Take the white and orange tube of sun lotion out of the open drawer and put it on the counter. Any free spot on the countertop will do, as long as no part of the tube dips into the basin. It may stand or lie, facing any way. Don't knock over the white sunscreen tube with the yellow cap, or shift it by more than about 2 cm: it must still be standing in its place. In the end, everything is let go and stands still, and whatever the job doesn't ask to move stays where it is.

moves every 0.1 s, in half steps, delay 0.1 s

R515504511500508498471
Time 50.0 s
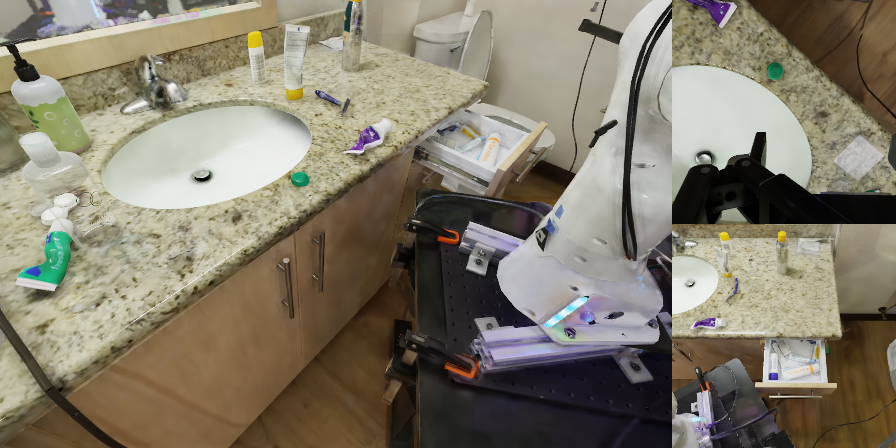C546 R487525354503600491498491400084e598445321

R529508520502516498471
R559516540504530496473
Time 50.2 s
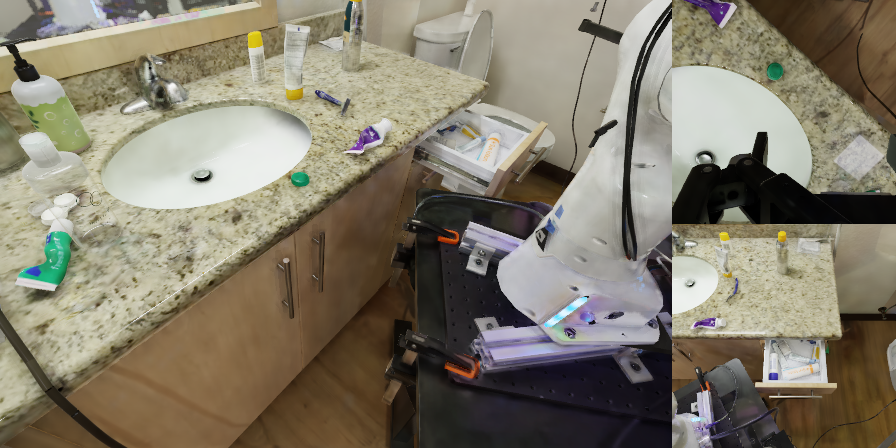C546 R487525355503600491496491401073e598445321

R586522557506540494482
R617530577508554494491
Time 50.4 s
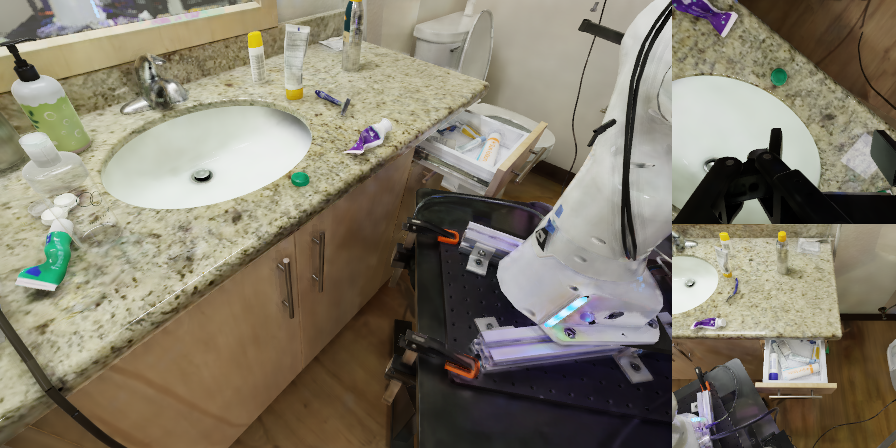C546 R491527359505599491487491401056e599445321

R640534588509564491500
R652538591509570491500
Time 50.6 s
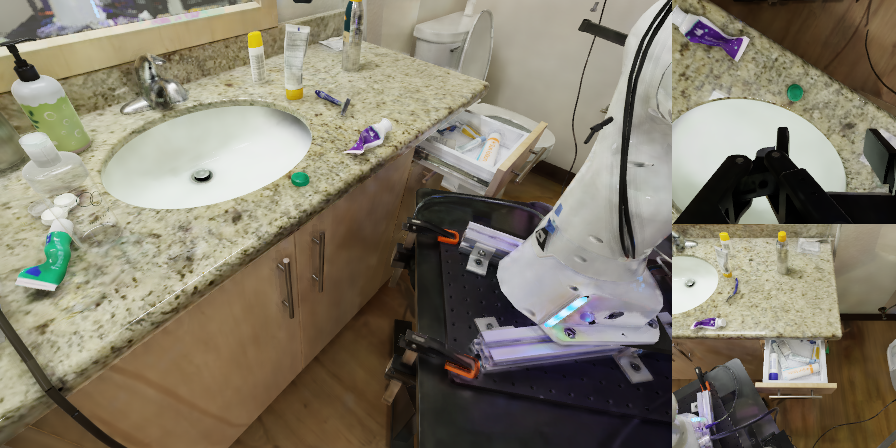C546 R500530366506599491472493404055e603446319

R654540591511572491500
R652544587512574493500
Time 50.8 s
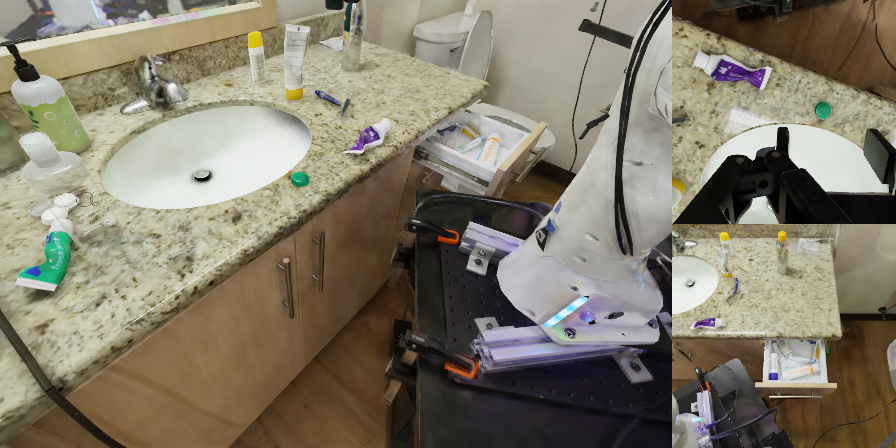C546 R511532374508599492455496411055e607446317

R648546587514574493500
R646550587514574493500
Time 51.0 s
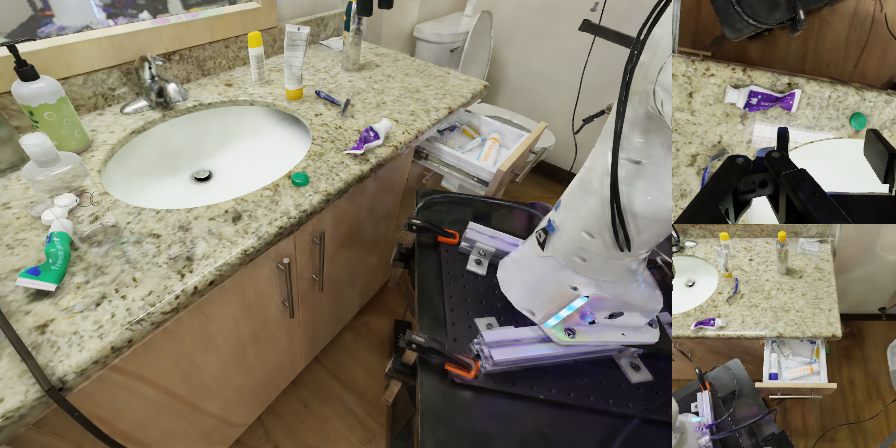C546 R522536381509599492439499421055e610447315

R642552587513574491500
R640554588513574491500
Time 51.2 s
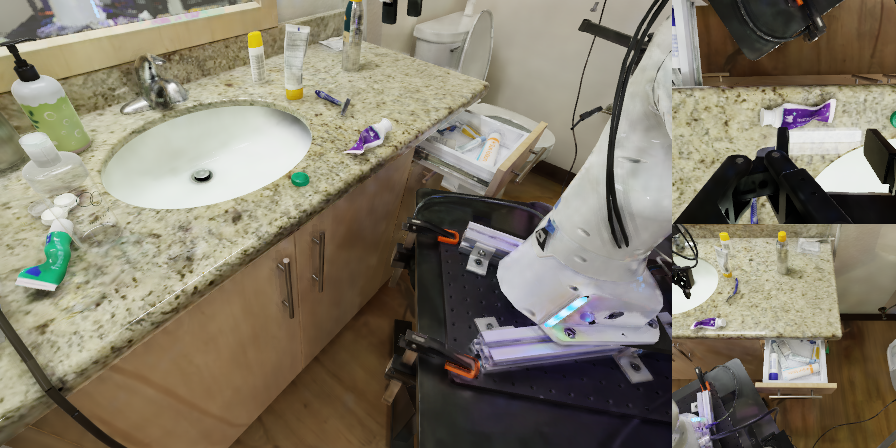C546 R533539388510599492425503434055e612448313

R638554590513574491500
R636558590513574491500
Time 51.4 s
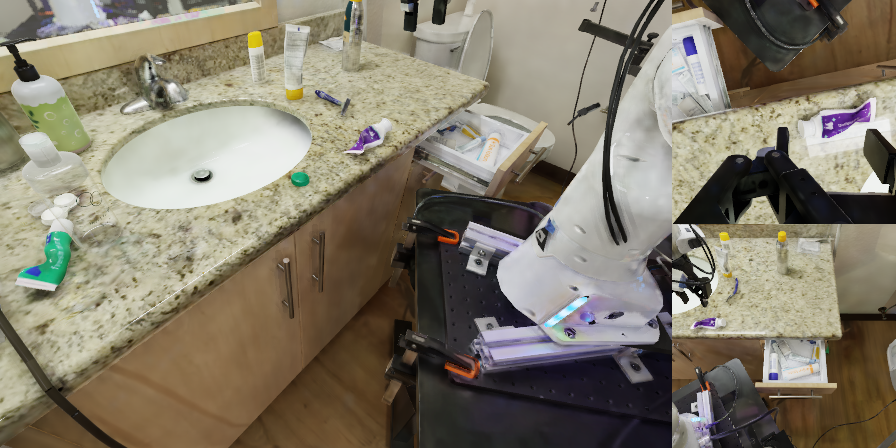C546 R543543395511599493414506450055e612448311

R636562592511574489500
R634566592511574487500
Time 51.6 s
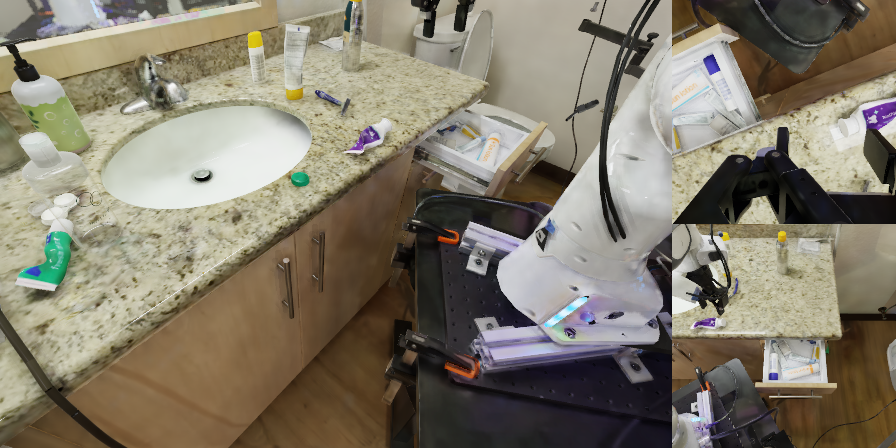C546 R553547401512599493406509467055e611448311

R632570594511574487500
R630576594509572485500
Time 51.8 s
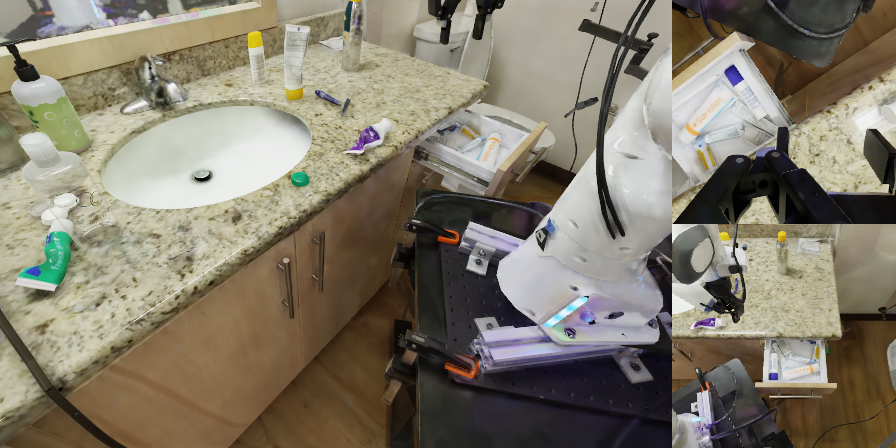C546 R563551408512599493402511486055e608447312

R630578594509572485500
R630580598509574483500
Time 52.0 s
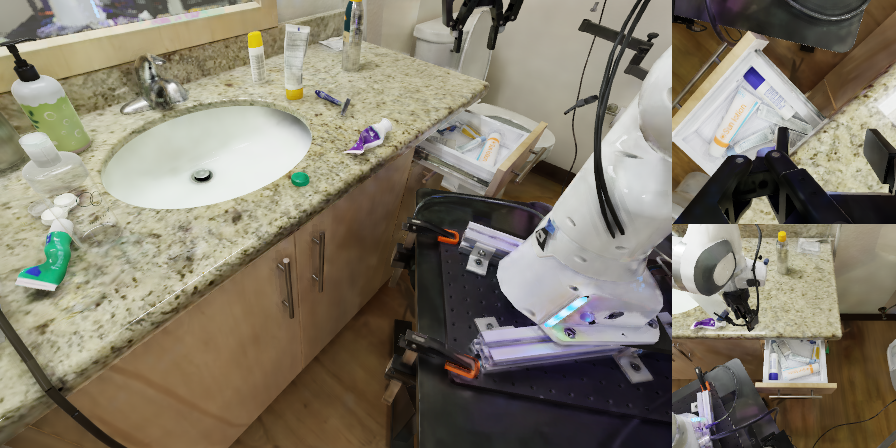C546 R573557414513599492401513505055e605446316

R631582602509574483500
R631586602507566484500
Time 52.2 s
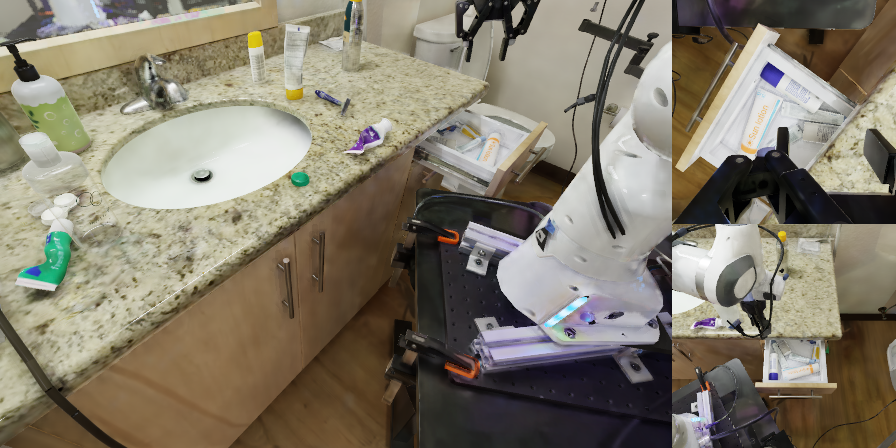C546 R582563420514599492404515524055e601445322

R627594602505558486500
R618606597503540490500
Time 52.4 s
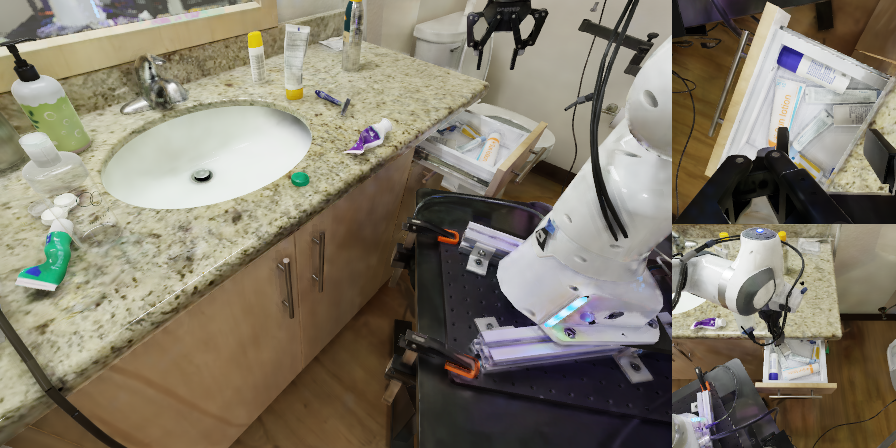C546 R592569427516598491409518538055e596446330

R614616595502524492500
R595618582500510494500
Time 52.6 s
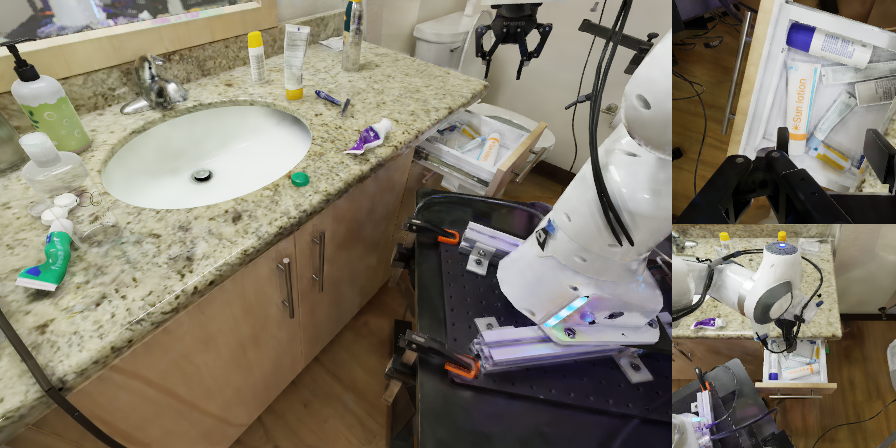C546 R600577433516598491413518546055e590447339

R581618571498504494500
R557604553
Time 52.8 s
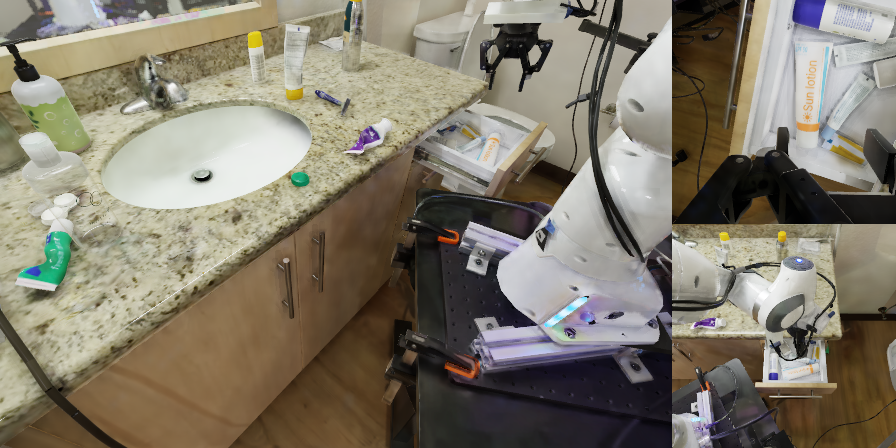C546 R607586438516598491414519548055e585451349

R537590540
R518568529
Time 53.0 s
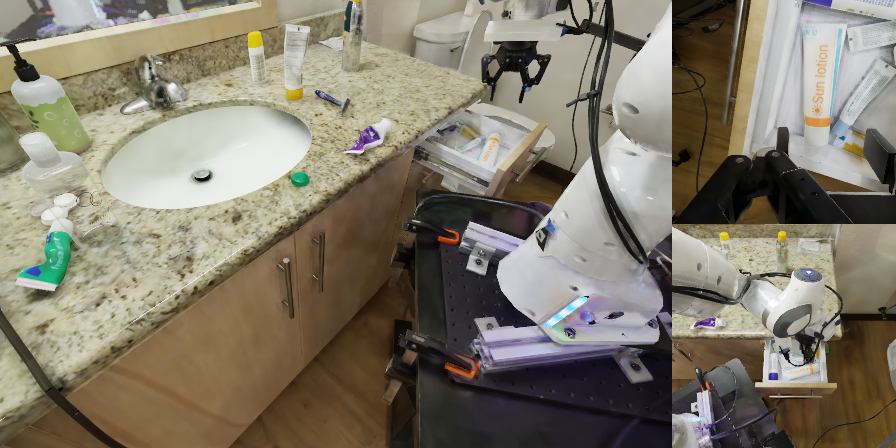C546 R611593440518598490415521548055e581455356

R507548522
R503526516
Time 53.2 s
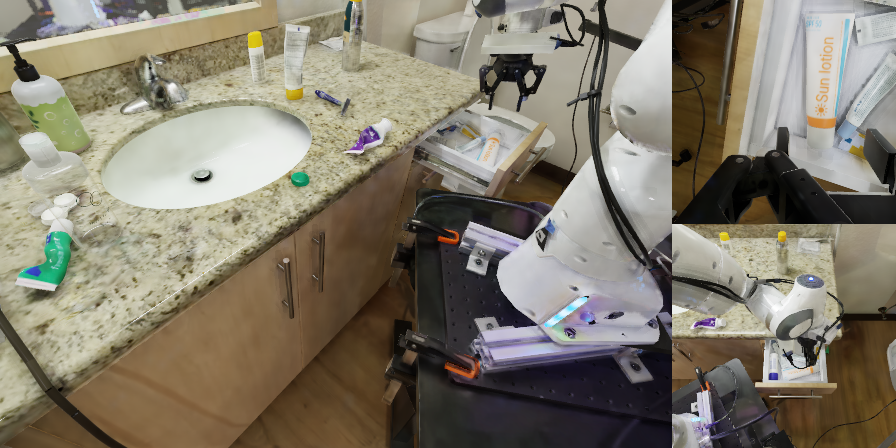C546 R612598441519597489415522548055e579457360

R501510512
R499502510
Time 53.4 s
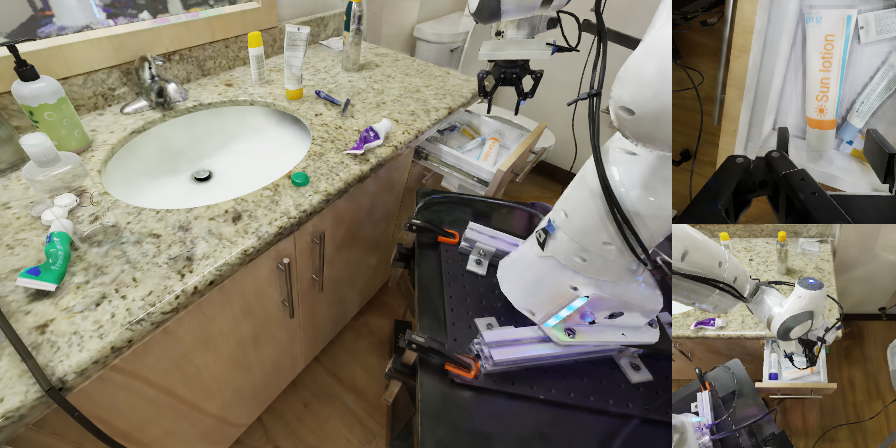C546 R612599442520597489415523548055e578458362

R499500510
R496500508
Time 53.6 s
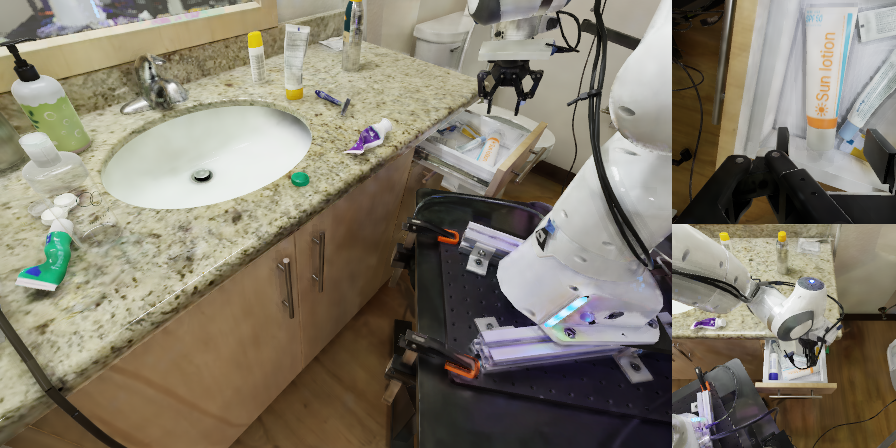C546 R612599442520597489415523548055e578458362

R496500506
R498500506
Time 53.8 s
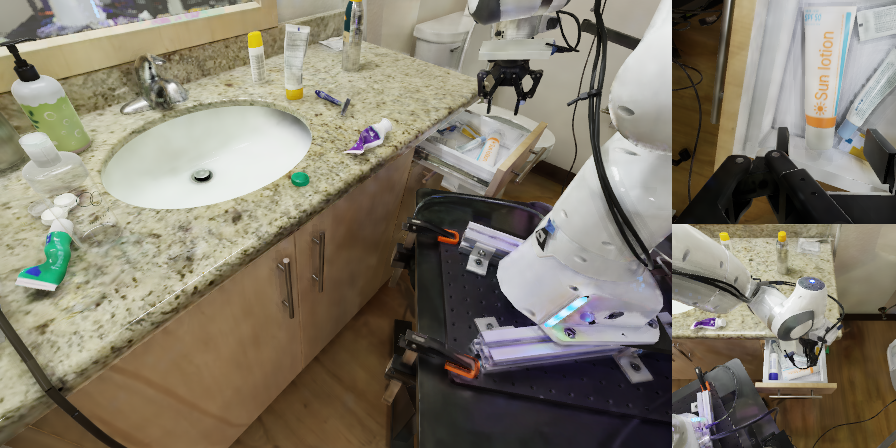C546 R612599442519598489415522548055e578458362

hold
hold
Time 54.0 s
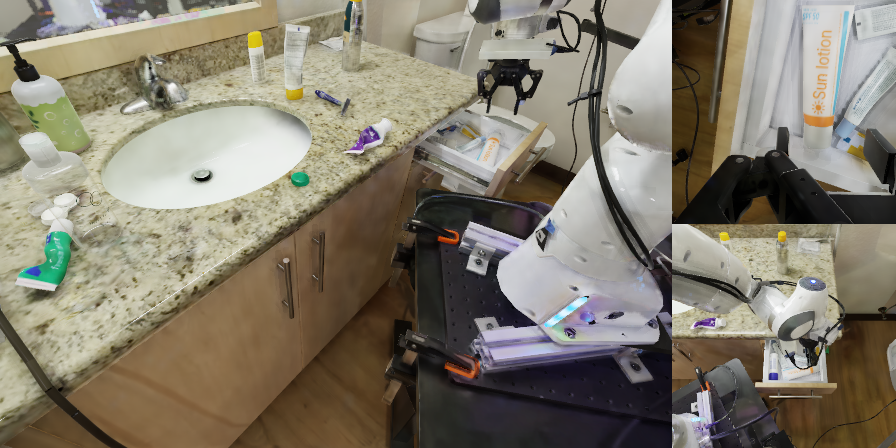C546 R612599443518598490415521548055e578458362

hold
hold
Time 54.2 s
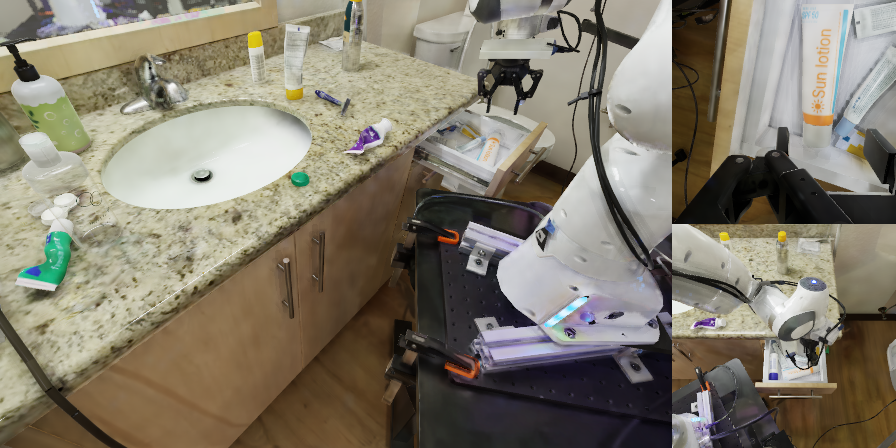C546 R612599443518598490415521548055e578458362

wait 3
R500514494
R497526488
R495554476
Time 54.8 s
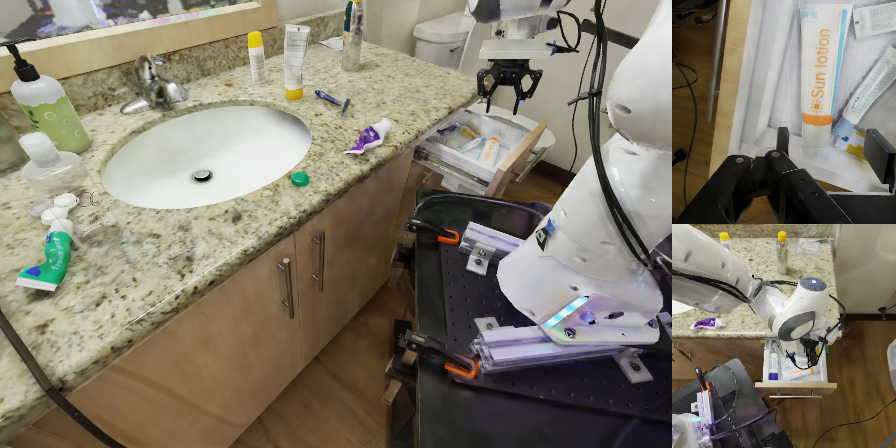C546 R612600443518598490415521548055e578459363

R494578464
R496596462
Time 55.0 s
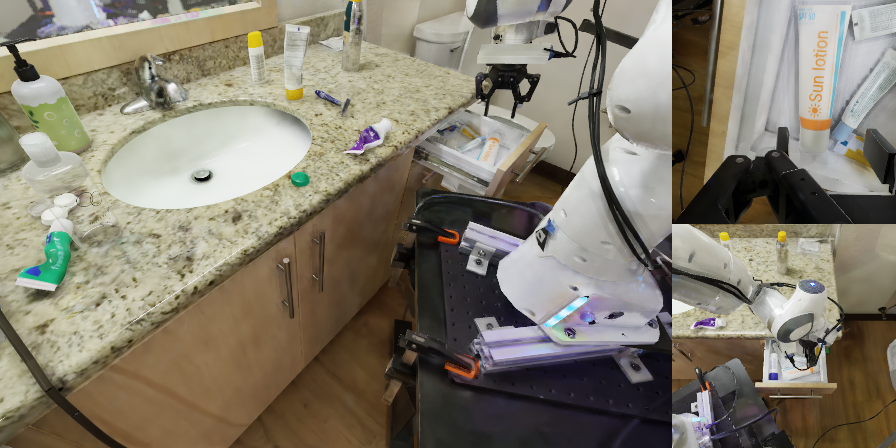C546 R611604442518598490415520548055e577460365

R500606464
R506594474
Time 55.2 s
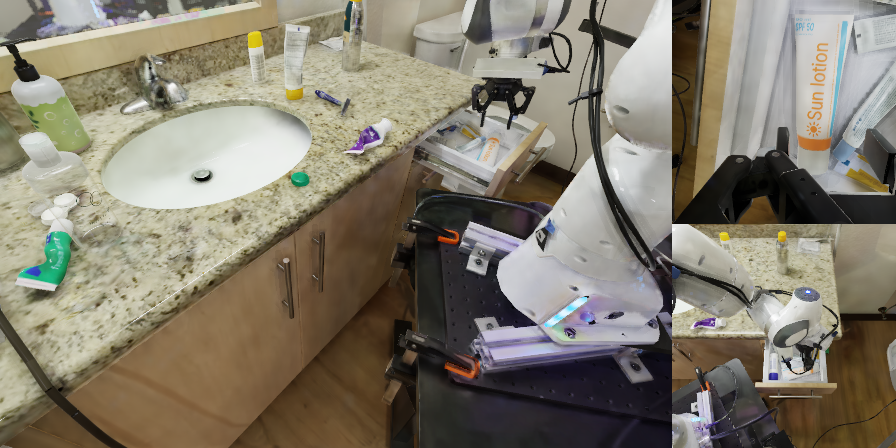C546 R610612439518598490415520548055e576463368

R511582481
R511560489
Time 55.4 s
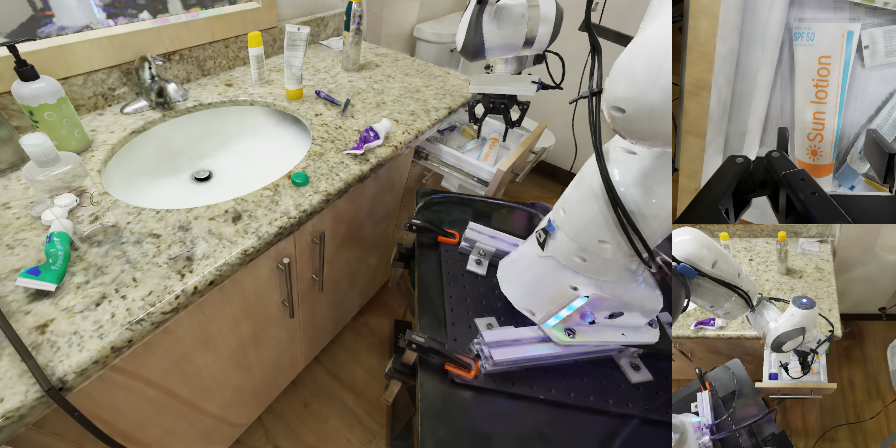C546 R611619437518598490415521548055e575467372

R510544493
R508526500
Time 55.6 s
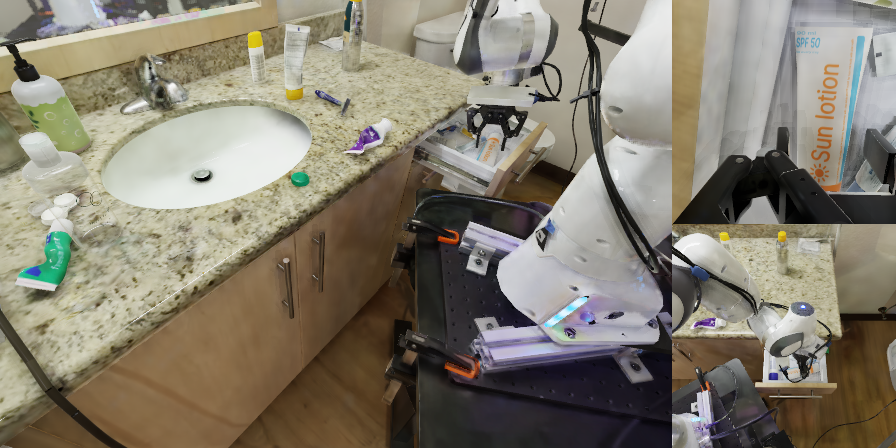C546 R612623436518598489415521548055e575469375

R504516502
R502508504
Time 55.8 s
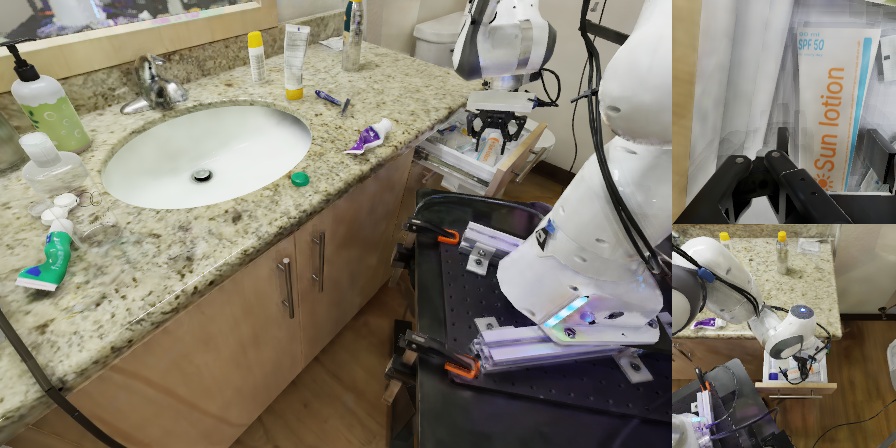C546 R612624436518598489415521548055e575470376

R502504504
hold
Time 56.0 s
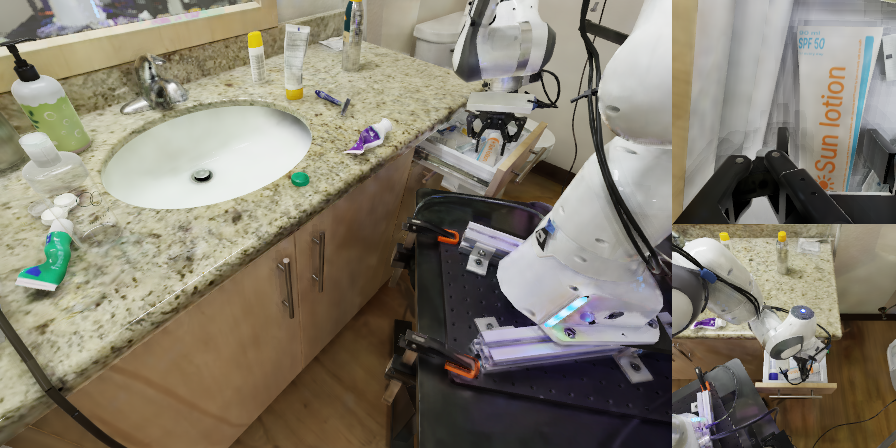C546 R612625436518598490415521548055e575470376

hold
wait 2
R500502500500500500460
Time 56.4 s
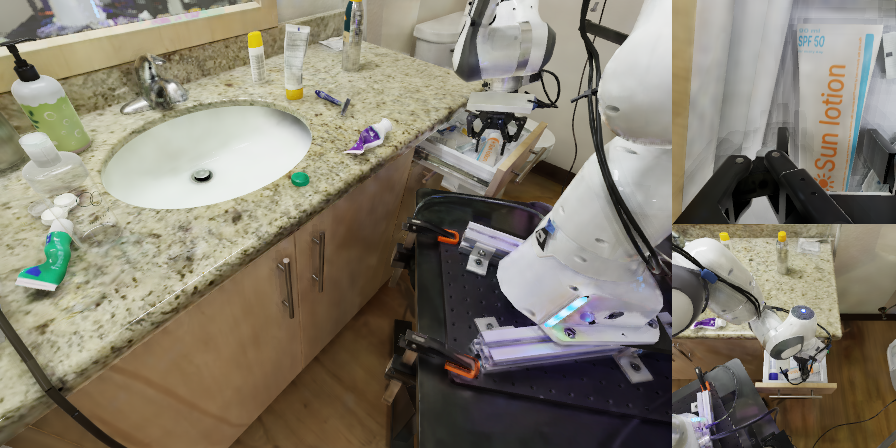C546 R612625436518598490415521548055e575471376

R500502500500500500460
R500502500500500500460
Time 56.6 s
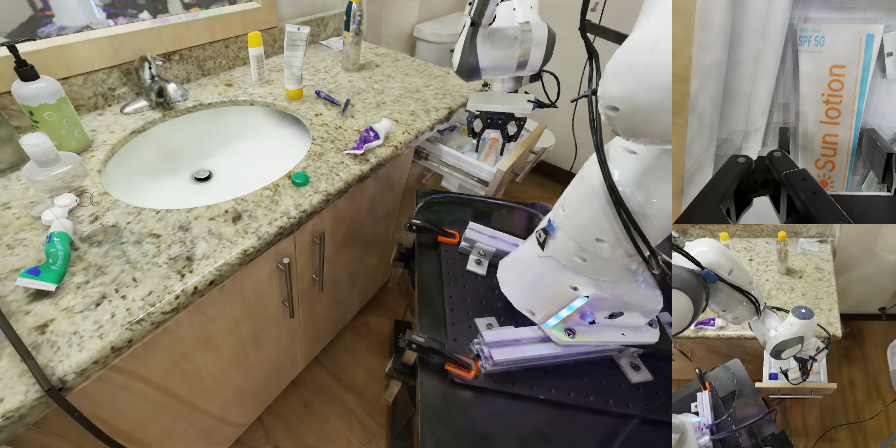C546 R612625436518598490415521548044e575471376

R500500500500500500460
R500500500500500500461
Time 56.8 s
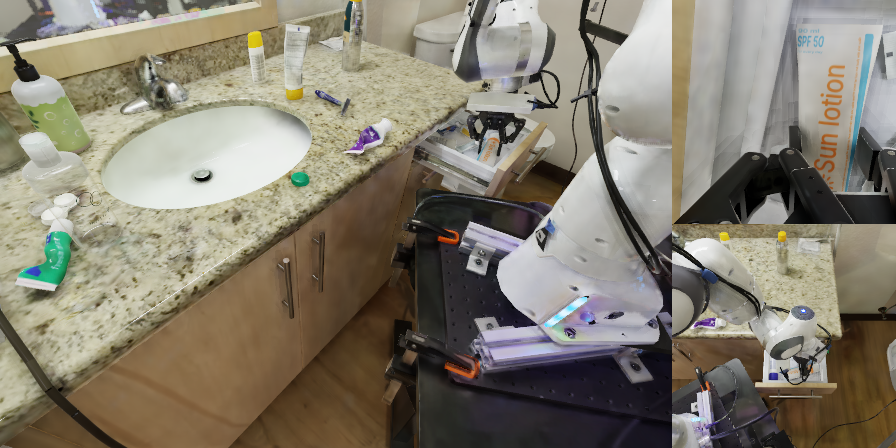C546 R612625436518598490415521548039e575471376

R500500500500500500461
R500500500500500500461
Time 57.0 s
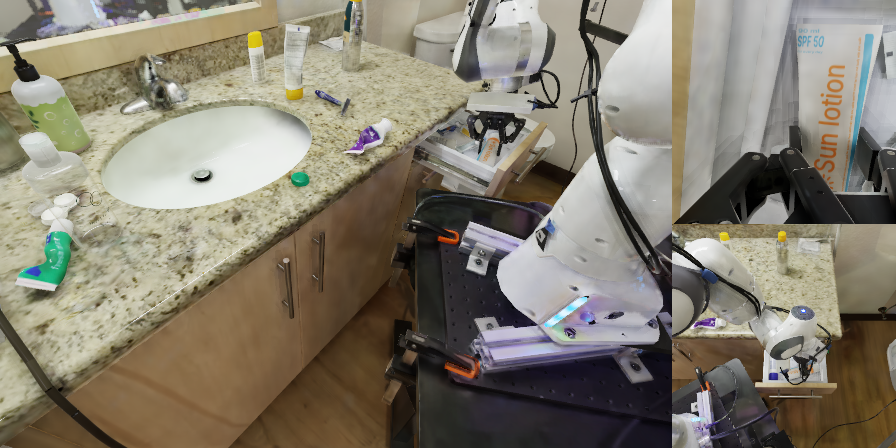C546 R612625436518598490415521548039e575471376

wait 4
R498486498
R496472498
R494444496
R490416493
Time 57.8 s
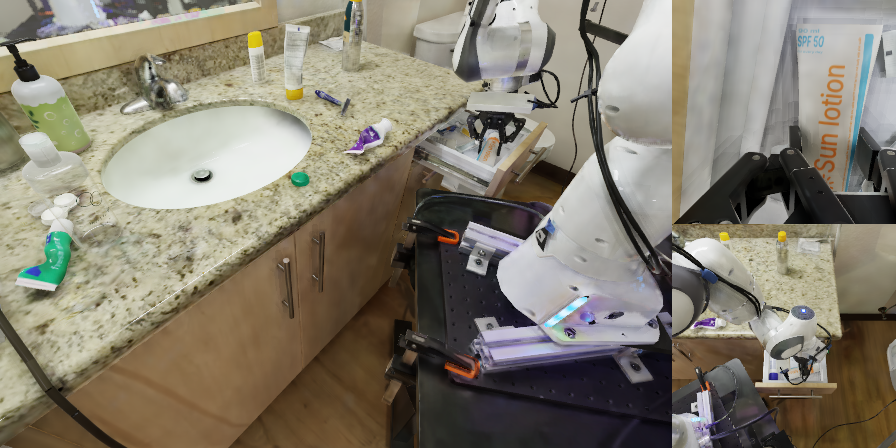C546 R612624437518598490415520548039e575470376

R487374487
R483342479
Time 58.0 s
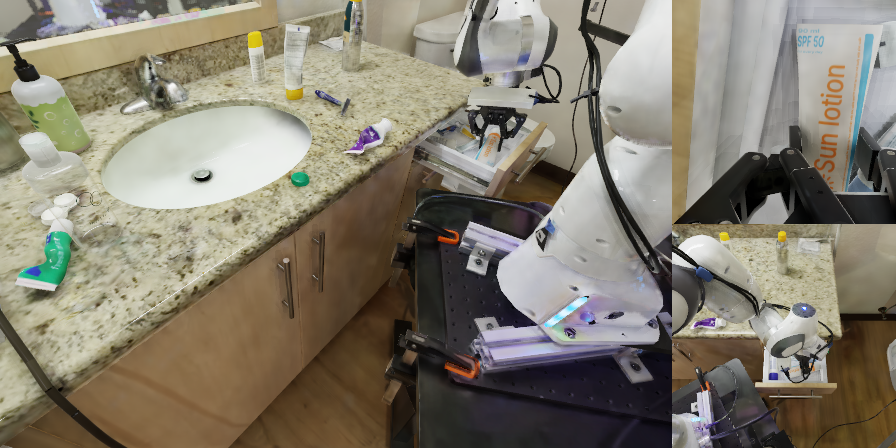C546 R612619438518598491414520547039e575467372

R487320477
R488312475
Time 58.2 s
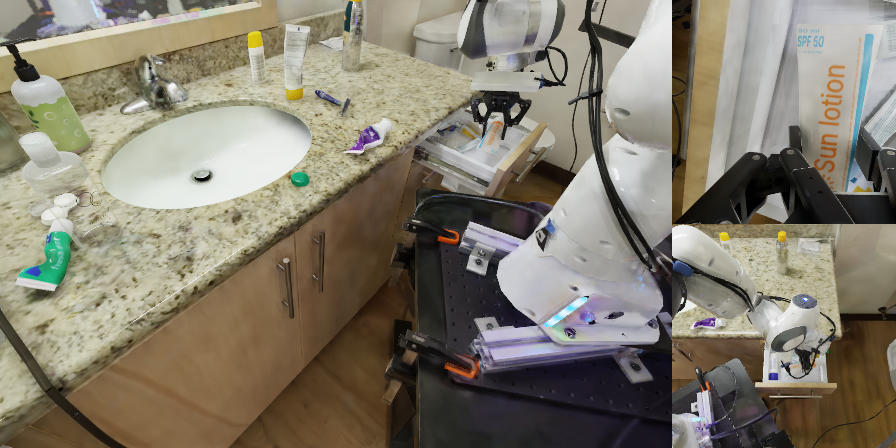C546 R611608440519598491414521546039e576461366

R471324484
R452342497
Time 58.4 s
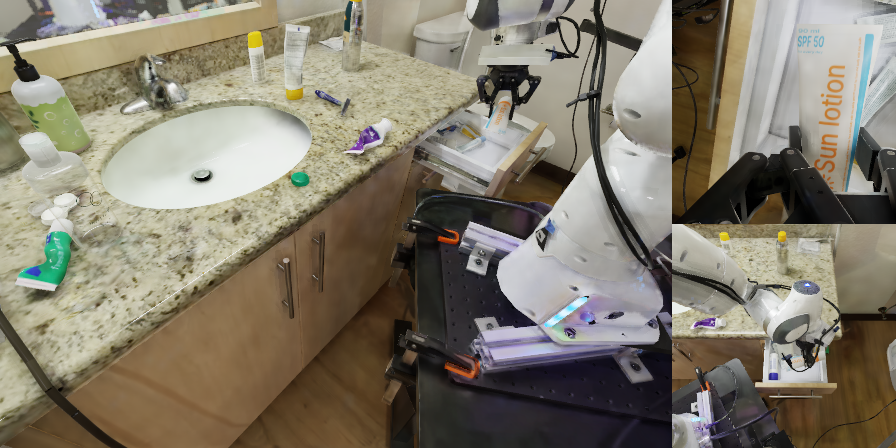C546 R611594441519598491414520547039e579456358

R423382527
R407416556
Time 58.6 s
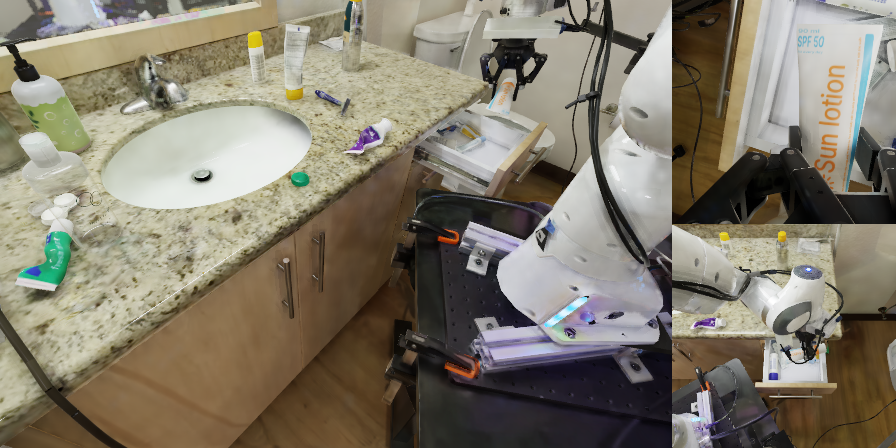C546 R605584442516598492413518547039e581452352

R398454576496504494490
R391480591496504492490
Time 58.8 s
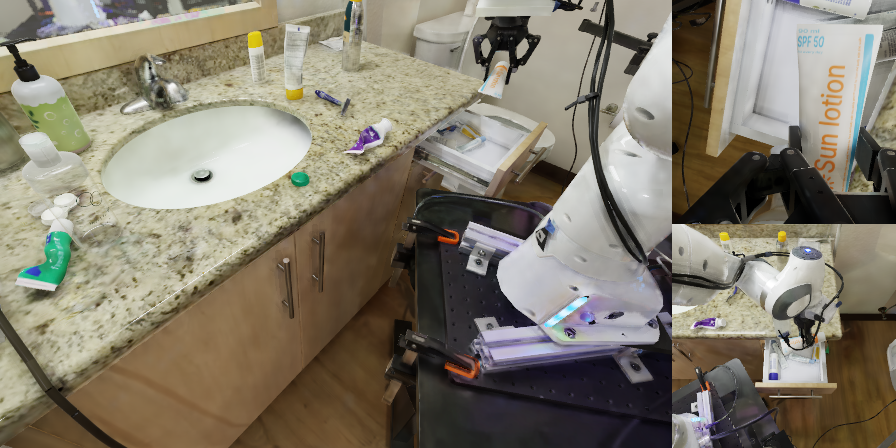C546 R597579448515599493413517546039e580452351

R392510599494506492490
R394530603493506490490
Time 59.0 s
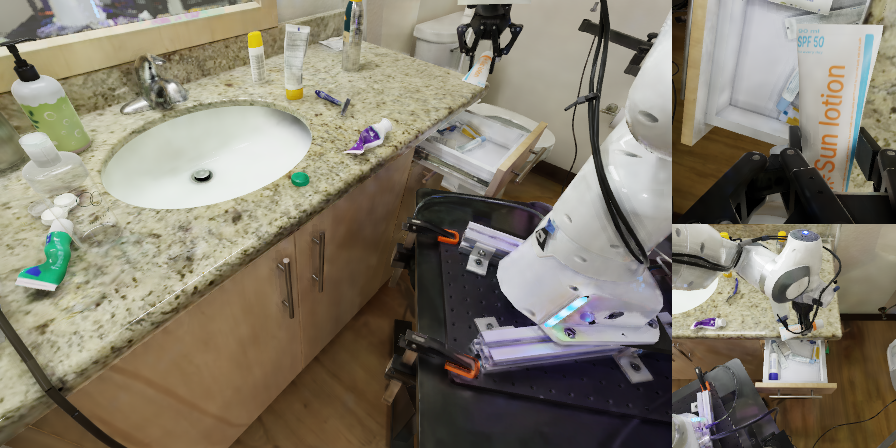C546 R588578455514599493413516546039e576455355

R417552587493506490490
R436566572493506490490
